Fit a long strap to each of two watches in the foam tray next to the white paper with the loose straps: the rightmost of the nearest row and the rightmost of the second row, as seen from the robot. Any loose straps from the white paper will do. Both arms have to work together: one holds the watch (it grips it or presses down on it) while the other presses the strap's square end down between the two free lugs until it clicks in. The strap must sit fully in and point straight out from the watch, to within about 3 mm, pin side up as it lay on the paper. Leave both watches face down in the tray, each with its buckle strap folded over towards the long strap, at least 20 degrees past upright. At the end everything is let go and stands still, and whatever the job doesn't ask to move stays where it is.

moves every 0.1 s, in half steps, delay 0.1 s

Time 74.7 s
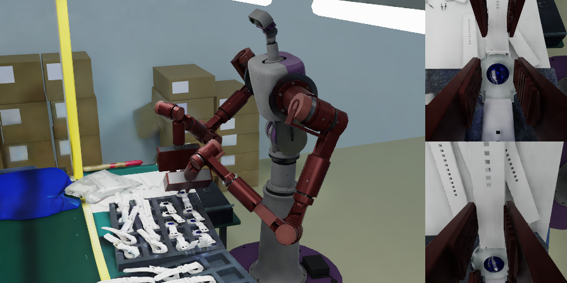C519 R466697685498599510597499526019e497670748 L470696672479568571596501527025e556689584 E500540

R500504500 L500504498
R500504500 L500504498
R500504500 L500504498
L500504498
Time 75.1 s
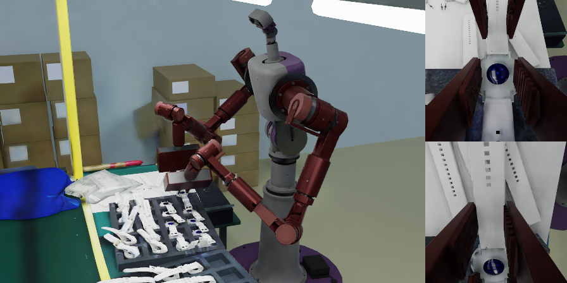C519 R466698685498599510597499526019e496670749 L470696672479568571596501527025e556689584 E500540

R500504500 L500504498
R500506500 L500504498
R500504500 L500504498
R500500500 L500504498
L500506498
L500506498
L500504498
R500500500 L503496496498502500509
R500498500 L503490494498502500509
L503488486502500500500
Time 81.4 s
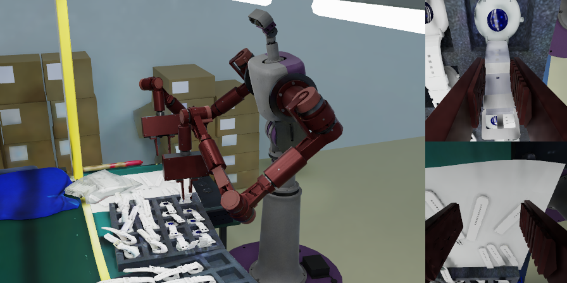C519 R446687745507597477596499527045e485678808 L475693653502600495597499524019e514666592 E500540

L495498517461502492490e429424541
L491496513459502492490
L493496515461500490490
L495498515461500490490e456440569
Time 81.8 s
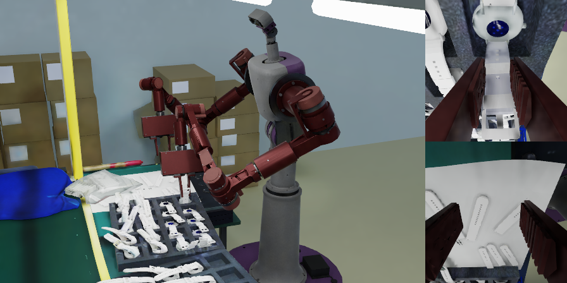C519 R446687745507597477596499527045e485678808 L474693656509594466597500523019e501654605 E500540

L495500515463502493490e459434563
L491498513465502493490
L494498511469500494490
L498500510473500495490e483456556
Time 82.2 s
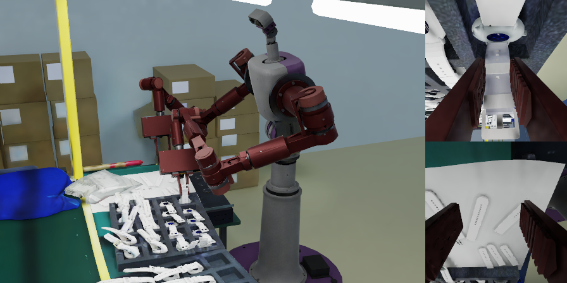C519 R446687745507597477596499527045e485678808 L473694659514581442597500523019e495644619 E500540

L498500508478500496490e482450541
L495498505484500497490
L497498504490500498490
L498500502494500499490e489466514
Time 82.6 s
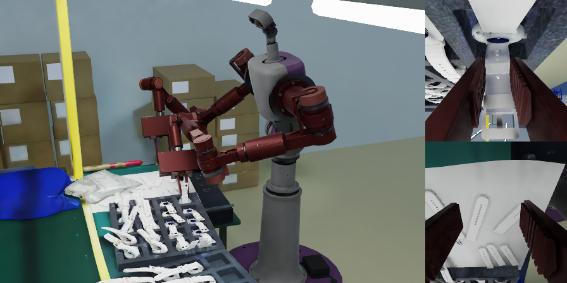C519 R446687745507597477596499527045e485678808 L473694661517571432597500523019e493637628 E500540

Le489468506
L496496497
hold
hold
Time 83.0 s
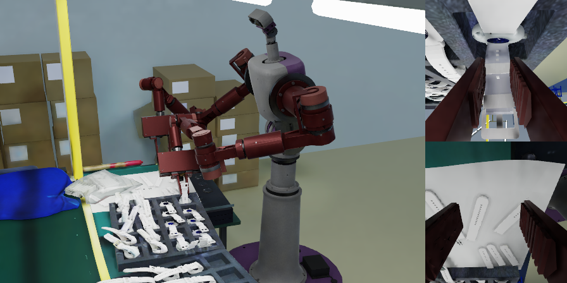C519 R446687745507597477596499527045e485678808 L473694661517570431597499523019e492633630 E500540

hold
hold
L500500500498500500522
L500500500498500500522
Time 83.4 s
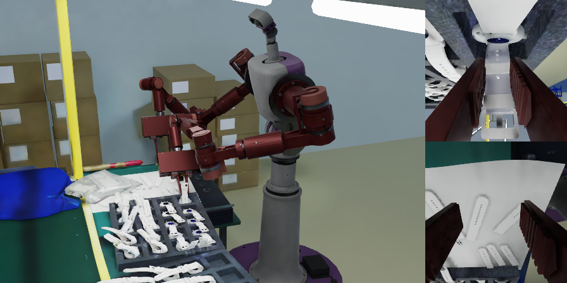C519 R446687745507597477596499527045e485678808 L473694661517570430597499523024e492633630 E500540

L500500500500500500511
hold
hold
hold
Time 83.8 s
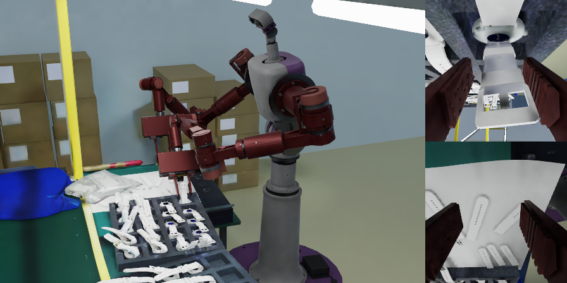C519 R446687745507597477596499527045e485678808 L473694661517569430597500523040e492633630 E500540

L500496498504500501500
L503492496507500503500
L502484490515500505500e481462449
Re490490522 L503476486521500506500e477448430
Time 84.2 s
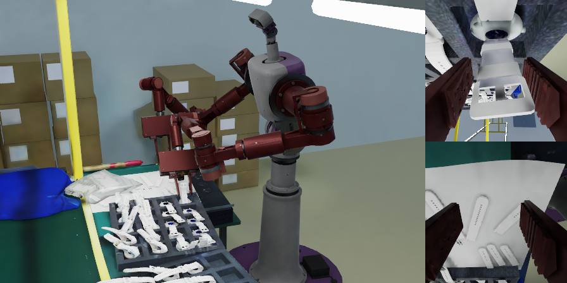C519 R446687745507597477596499527045e484678808 L473693661516573433597500523040e491632626 E500540

Re488486528 L503466472527500509500
L507464465531500508500
L507470465531500508500e503470391
L507478465529500508500e508470396
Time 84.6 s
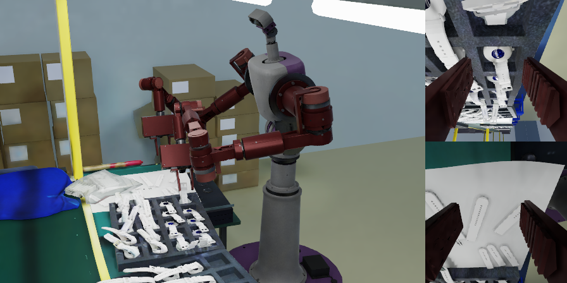C519 R446687745507597477596499527045e483677811 L475687656511586450597501522040e489626607 E500540

Re489486526 L497488471531498508500
Re486486528 L488498479533496508500
L483504484540496512500
L478506488546496513500
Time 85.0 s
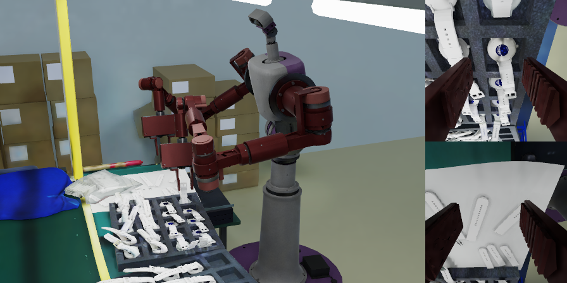C519 R446687745507597477596499527045e482676814 L474684651505596473597502524040e493624585 E500540

R496504491500498500486 L476508489547496511500
R491506482502498500486 L476510489545496511500
R482512466508494502495e470478486 L476512489544496513500
R473518448509490504500e463474470 L476512489546496513500e592568424
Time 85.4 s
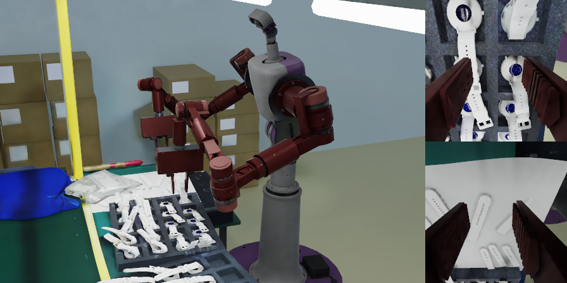C519 R445688742507597478596499528033e480674811 L468686650496600508597502526040e507633564 E500540

R463522430513488505500 L476514489545494511500e596570437
R458526421515488505500 L477516492541494508500
R462526423515488507500 L479514492537496509500
R466526434513488507500 L485516491531496508500
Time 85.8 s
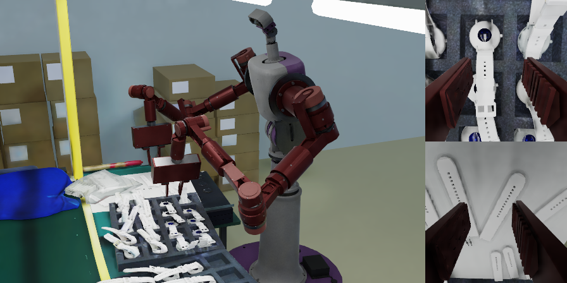C519 R437694728505599489593500537032e473669800 L463688649487591540596501529040e526645551 E500540

R473526448511490504500e496492436 L489518494526498505500
R479528461509492504500e507500440 L489520496522498504500e550536493
R490534476507494503500 L494528497512498502500e535532501
R495534493506494501500 L500534498
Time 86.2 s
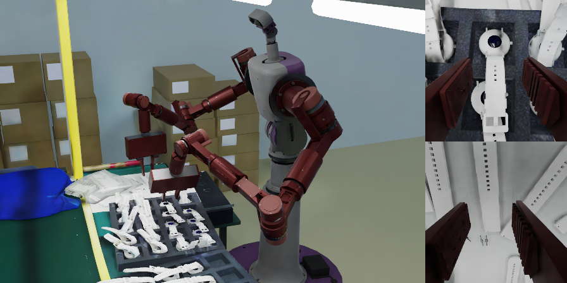C519 R432699717501600497590500544032e472667787 L460691647482581555595500531040e538652546 E500540

R498526502 L500526500
R498516502502498502500e519518485 L500514500
R498510502e517516485 L500508500
R500504498
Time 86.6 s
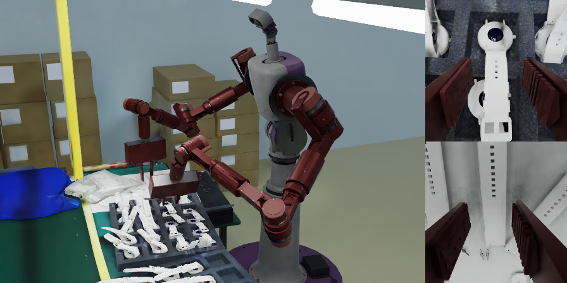C519 R431704716500600500588499547032e474669785 L460695647482581556595500531040e541654547 E500540

hold
hold
hold
hold
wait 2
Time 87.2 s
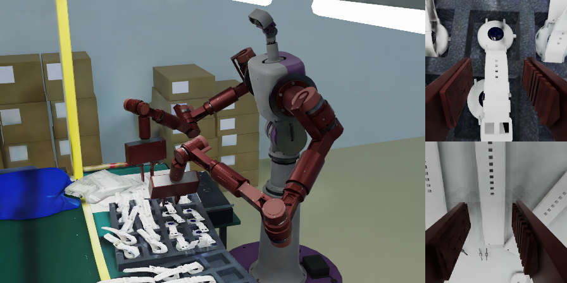C519 R432704716501600500588499547032e475669784 L460695647482581556595500531040e541654547 E500540

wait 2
R502504500 L500502500
R502506500 L500506500
R500508500 L500508500
R500508500e518514483 L500508500
R500506500e523516478 L500508500
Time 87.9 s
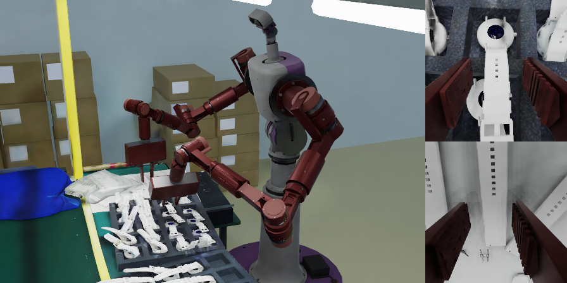C519 R431705716500600500588500547032e475670784 L460696647482581556595500531040e541655547 E500540

R504508499 L498508500
R502508500 L498508500
R500506500 L500508500
R500506500e515510485 L500508500
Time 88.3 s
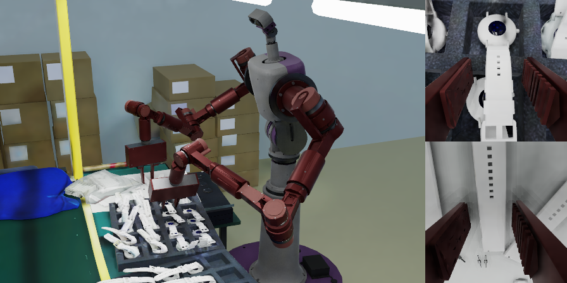C519 R432707716500600500589500547032e478672782 L459698647481581556595500531040e542655547 E500540

R500508500e518512481 L500508500
R502508498 L500506500e505512507
R502506500 L500504500e505512507
R500504500 L502504502
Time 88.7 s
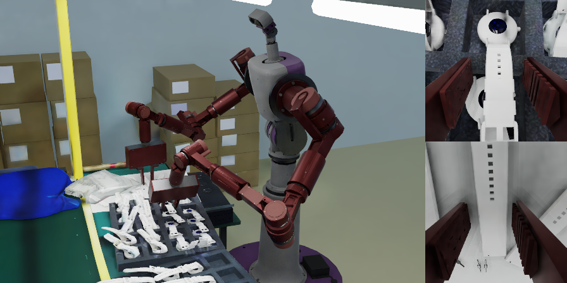C519 R432708716500600500589500547032e480673780 L459698647481581556595500531040e542656547 E500540

Re513506486 L500504500
Re514506482 L500504500
L502504500
L500504500
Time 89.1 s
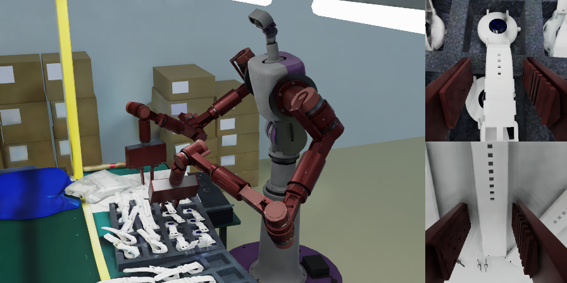C519 R432708716500600500589500546032e482674778 L459698647481581556595500532040e542657548 E500540

R500502500500500500468 L500504500500502500460
R500502500500500500468e506502491 L500502500500502500460
R500500500500500500482 L500504498500500500482
R500500498500500500482 L502500498500500500483
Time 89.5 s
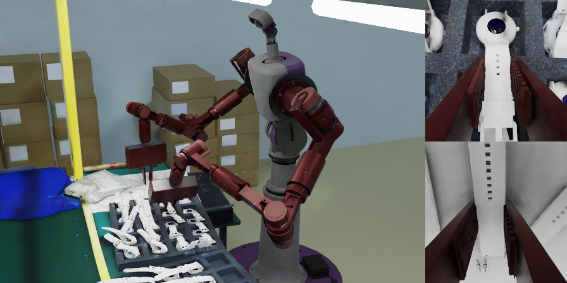C519 R432708716501600500589500546019e483675777 L459699647481580556595500531019e542657548 E500540

R500502500500500500482 L500500498500500500483
hold
L500502500
R500500500
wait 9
R500496500 L500494500504500501490
R500494500 L500486498507500503490
R500486500 L500474498513500505490
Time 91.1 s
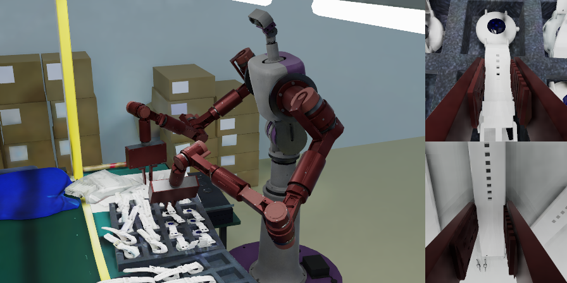C519 R432708716501600500589500546019e483675777 L459699647481579558595501530019e543657547 E500540

R500478500 L501466496517500505490
R500472500502502500490e502494478 L501466496519498506490
R500466500e503492472 L502468498519496506490
R500458498500502500490 L501474504516496503490
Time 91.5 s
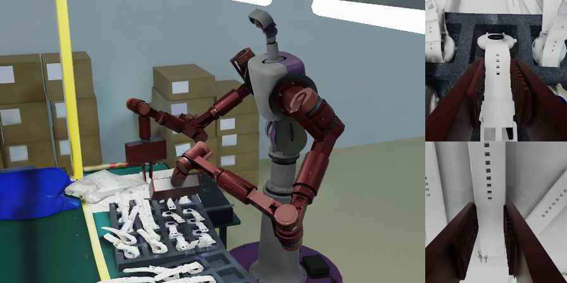C519 R432703717501600501589499545019e482673775 L460692646478571567595501531019e549658545 E500540

R500452498502504502490 L498478508514498503490
R501452496 L494486519507498503490e504520513
R501456494502502500490 L490496531504496501490e492522521
R504462491e498484469 L490502533
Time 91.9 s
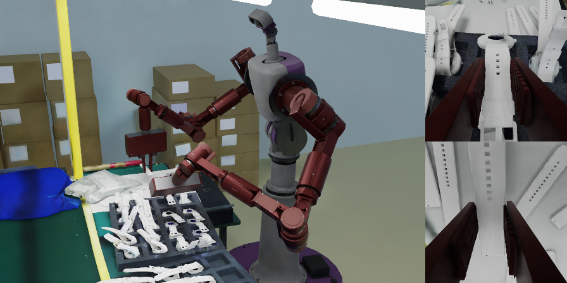C519 R432694716500600502590499544019e480670771 L459687649474564572594500534019e553660546 E500540

R507466485502502500490e503486466 L490506529500498500490
R508476479 L495516517
R509482477502502500490 L496522509500498500490
R512490472 L497526504
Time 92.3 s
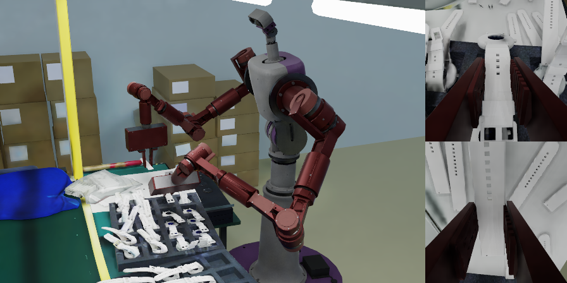C519 R433687713499600504591499542019e480666765 L457689654473564572594501535019e550663548 E500540

R514496468500502502490 L500528500
R518500461502504502490 L500522500
R521504455 L502518500e511514508
R522510451502502500490e524496458 L500512500e509512508
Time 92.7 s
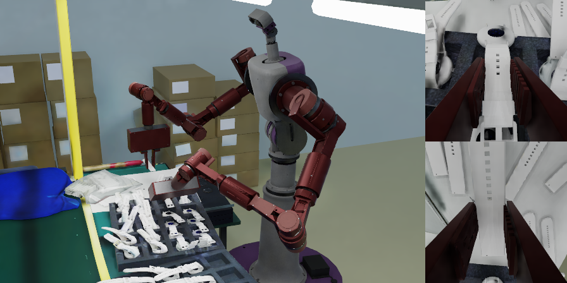C519 R437686706499600505592499540019e482665759 L457694654472564572594500535019e552664549 E500540

R520514451e526496458 L502508502
R522516451502502500490 L500502500500498500516
R518516459 L500500500500498500516
R515516462502502500490 L500500500500500500506
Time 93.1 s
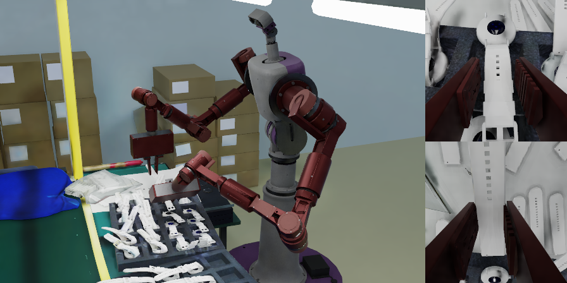C519 R440689695498600506592500538019e486664752 L457696654472564572593500536031e552666550 E500540

R515516466
R512514470 L499494504
R509512473500502500490 L496488509
R509510477 L492486521500500500490
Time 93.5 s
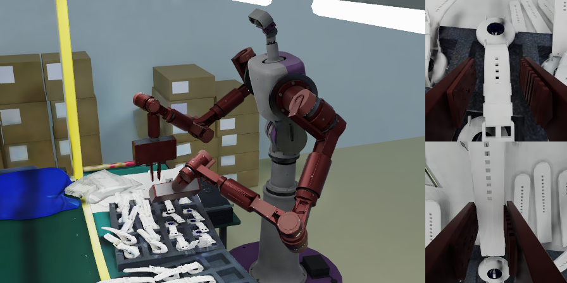C519 R443692689498600507593499537019e489663748 L457695655472564572593500536034e552666551 E500540

R508508481 L488484528498500500490
R507506485502500500490 L485492538494500497500
R506506489 L481500545493500497500
R503504493 L484502540492500498500
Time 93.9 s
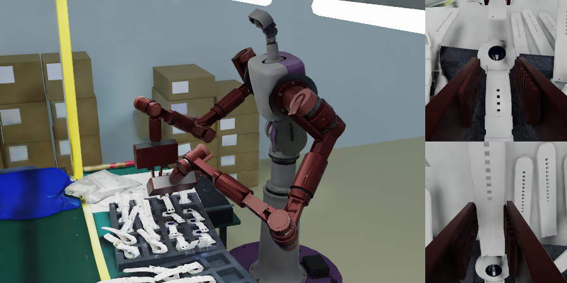C519 R445694685498600508593499537019e490662745 L454693661473566570593500537026e545666554 E500540

R503502494 L486502532494500499500
L492502521e481510523
L495502513e490510518
L499502506
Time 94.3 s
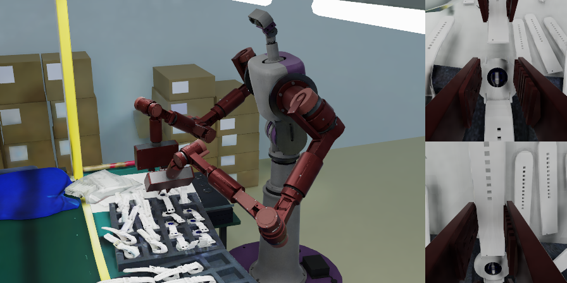C519 R446694684498600508593499537019e490662745 L452693668473569568593500536025e538666559 E500540

hold
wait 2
L500502500498498500500
L500506500
L500508498
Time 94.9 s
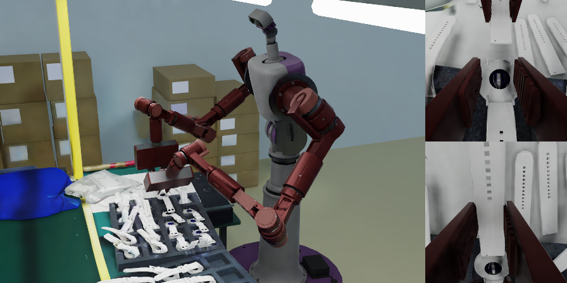C519 R446694684498600508593499537019e490662745 L451694667473569567593500537025e538667560 E500540

L500506498500498500500
L500508498
L500510498
L502508498
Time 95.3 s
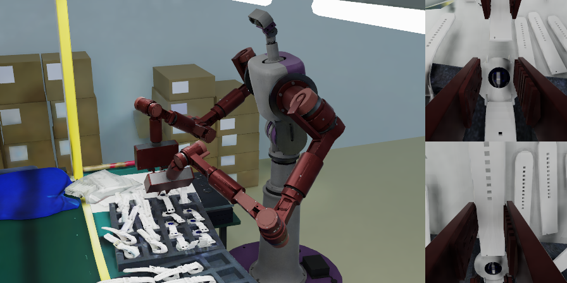C519 R446694684498600508593499537019e490662745 L451695668472569567593500538025e539667560 E500540

L503508496
L500508498
L500506498
L500506498
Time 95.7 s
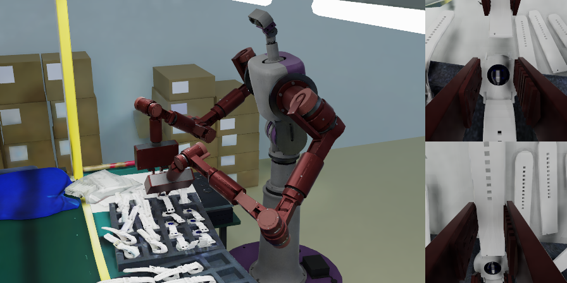C519 R446694684498600508593499537019e490662745 L451696667472568567593500538025e540668560 E500540

L502506498
L502506498
L500504500
L500504498
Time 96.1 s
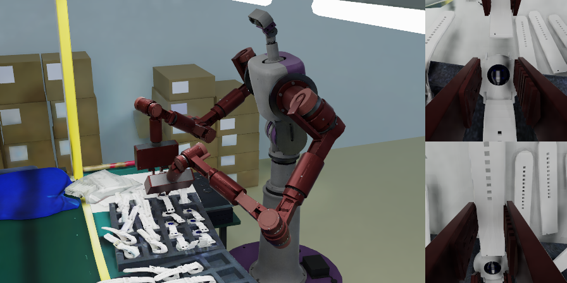C519 R446694684498600508593499537019e490662745 L451696667472568568592500538025e540668559 E500540

L502504498
L502504500
L500504498
L500506498
L502506498
L502504498
L502504500
L500506498
L500506498
L502504500
R499500494 L502504498
R500502490 L500506498
R500500488500496500490 L500504498
R502500492 L502504498
R501504496 L502506500
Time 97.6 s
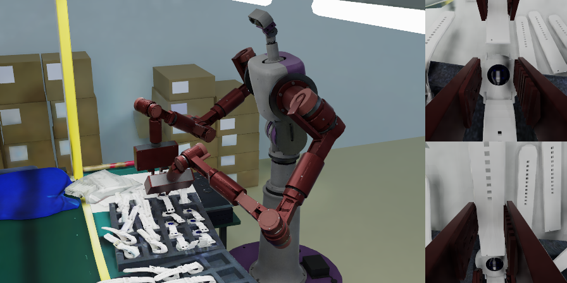C519 R445694682498600508593499538019e490661744 L451696667472568568592500538025e541668559 E500540

R500510498 L502506498
R500510500 L500504498
R500508500 L500504498
R500508500 L502506498
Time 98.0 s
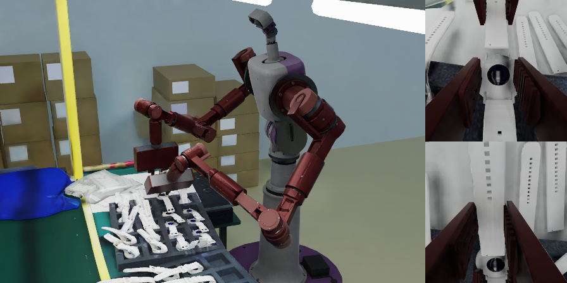C519 R445695681497600508593499538019e491661743 L451696667472568568592500538025e541668559 E500540

R500504500 L502506498
R500504500 L500506498
R500506500 L500506500
R500506500 L502504498
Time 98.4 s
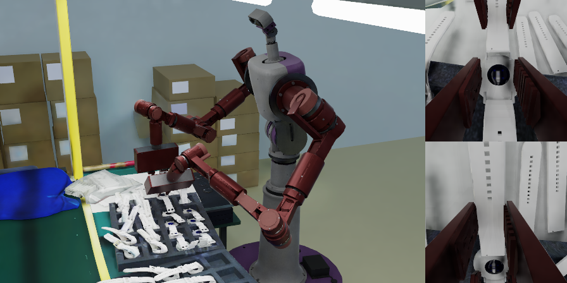C519 R446696681498600508592499538019e491661744 L451696667472568568592500538025e541668559 E500540

R500504500 L502504498
R502504500 L502506498
R500504500 L500506498
R500506500 L500506498
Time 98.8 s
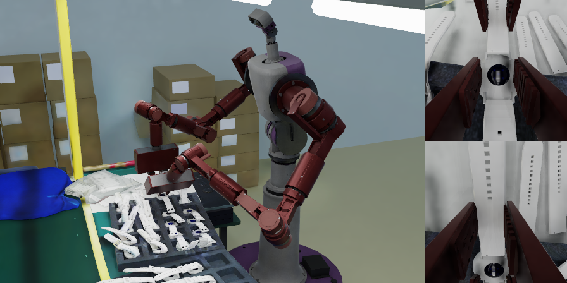C519 R446697681498600508592499538019e491662744 L451696667472568568592500538025e541668559 E500540

R500506500 L502506498
R500504500 L502504498
R500504500 L500506498
R500506500 L502506500
R500504500 L502506498
R500500500 L500506498
L500506498
L502506498
L502506498
R500500500 L503498496498500500509
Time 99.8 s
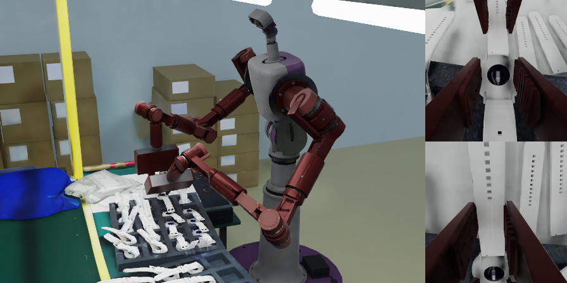C519 R446698681497600508592499538019e491662744 L451696667472568568592500538025e541668559 E500540

L503490496498500500509
L506488489502500500500
L510488482508500502500
L513492466513498505500
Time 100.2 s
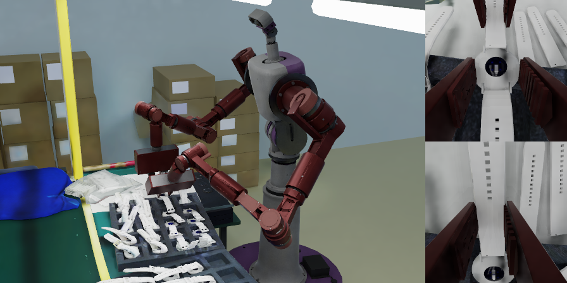C519 R446698681497600507592499538019e492662744 L453695665472568568593500537034e543668558 E500540

L519500453517498507500
L520506451517498507500
L520508457519498506500
L517514467517500505500
